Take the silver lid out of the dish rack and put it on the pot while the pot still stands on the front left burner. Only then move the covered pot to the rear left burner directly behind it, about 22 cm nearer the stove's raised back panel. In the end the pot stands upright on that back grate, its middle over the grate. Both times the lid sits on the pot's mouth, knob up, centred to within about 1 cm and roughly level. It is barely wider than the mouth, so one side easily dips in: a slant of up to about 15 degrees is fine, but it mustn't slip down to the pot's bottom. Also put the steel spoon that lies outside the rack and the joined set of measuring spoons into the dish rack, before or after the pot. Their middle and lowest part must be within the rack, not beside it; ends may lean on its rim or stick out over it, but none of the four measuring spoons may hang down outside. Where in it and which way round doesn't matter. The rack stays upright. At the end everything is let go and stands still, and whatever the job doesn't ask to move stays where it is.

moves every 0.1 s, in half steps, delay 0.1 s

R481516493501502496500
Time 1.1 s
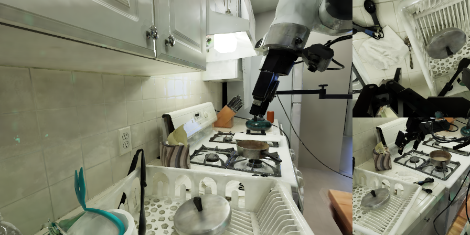C508 R553520365472596508442489420088e675433308

R460532486501504494500
R423560475504506488489
R392580466504510484489
R372592462505510480484
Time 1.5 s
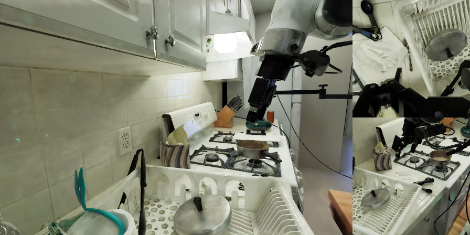C508 R547526361476597510440493421078e666430310

R360600464505512479493
R355602469505512479487
R351604471503514478494
R360594474501512482490
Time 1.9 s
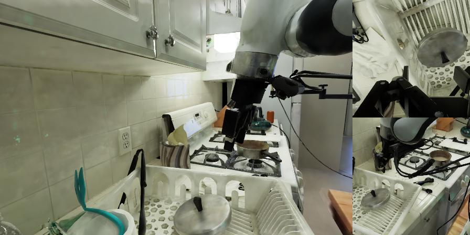C508 R530540354487598515436503423064e642425319

R370586477500512486500
R395566485500510488493
R419548490501508490500
R448524499501506492500
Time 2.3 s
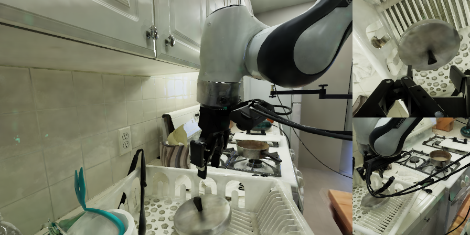C508 R515552350494599515434507426057e621426329

R469508502503506496500
R483496504
R491490505
R495490505
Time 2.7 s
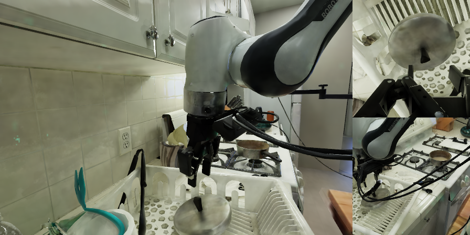C508 R512555349495599514433507426057e615428333

R497490504
R497492504
R498496502
hold
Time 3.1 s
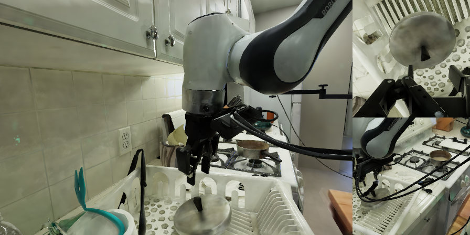C508 R511553350496599516432509427057e615428333

hold
hold
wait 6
R499528508500498500493
R496556512500498500493
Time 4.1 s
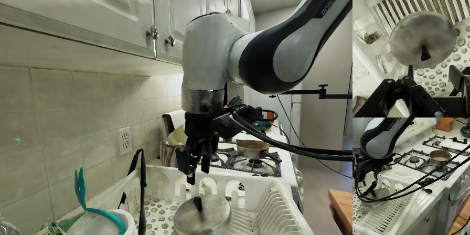C508 R511554350496599517432510427056e614429334

R494570513498498500494
R492576513
R490570513
R488558512
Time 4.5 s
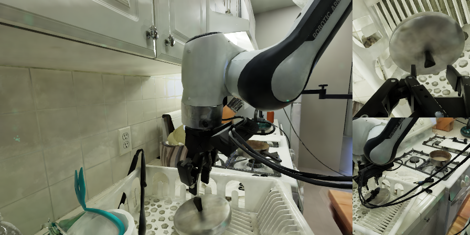C508 R512564352498599516433511427050e610431337

R488546510
R489536507
R489528505
R489522505
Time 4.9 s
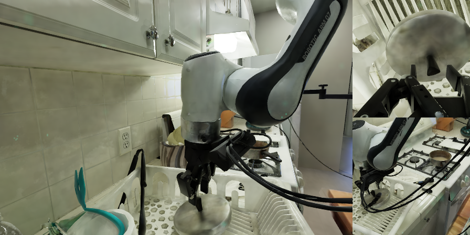C508 R512570353498599516433511427050e606433340

R491520505
R492520503
R492516503
R492514501
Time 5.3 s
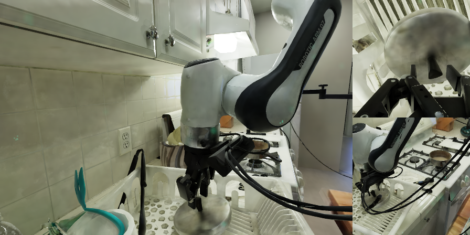C508 R511572354498599516433510427050e604434341

R492512501
R492510499
R494506499
R494504499
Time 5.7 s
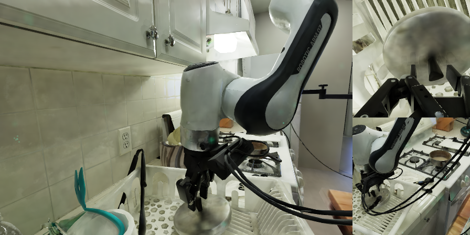C508 R511574354498599516433510427050e603435342

R494502499
R494502499
R494502499
R496502499
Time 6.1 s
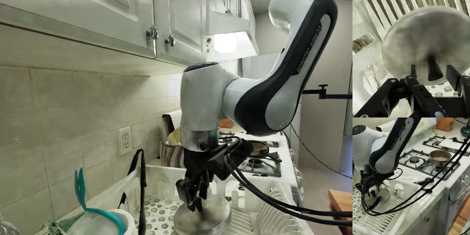C508 R510574354497599516433510427050e603435342

hold
hold
hold
hold
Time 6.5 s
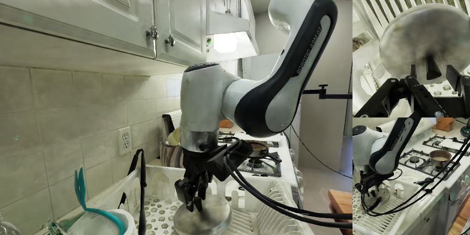C508 R510574354496599516433509427050e602435342

R504500501
R504500499
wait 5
R502498500502500500460
R502498500502500500460
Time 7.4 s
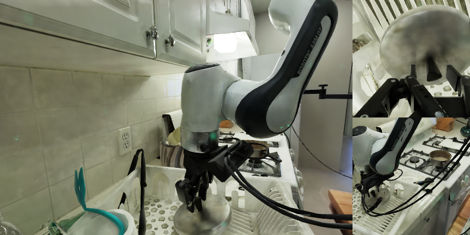C508 R510574354496599516433509427048e602435342

R502498500500500500460
R500496500500500500462
R500496500500500500471
R500496500500500500478
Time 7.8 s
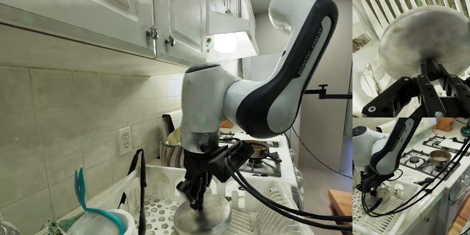C508 R510574354496599516433509427022e602435342

R500496500500500500478
R500496500500500500478
hold
hold
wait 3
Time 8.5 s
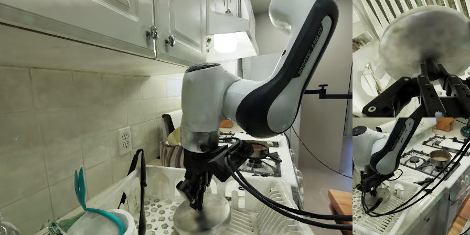C508 R510574354496599516433509427022e603435341

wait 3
R505476497
R507452495502504500490
R512412490502508502490
R518378484504510503490
